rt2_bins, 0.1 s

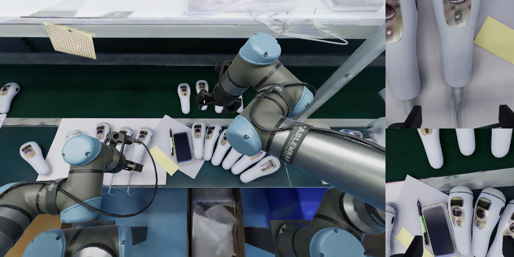R 443 -70 226, 15 24 -96, -8 -96 -26, 87. L 274 259 77, 17 -4 -98, -22 -98 0, 88. Camera 77 4 757, 48 -1 -88, 0 -100 1

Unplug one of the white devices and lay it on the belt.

0 126 169 110 136 136 127 1 128 128 128 128 128 128 0
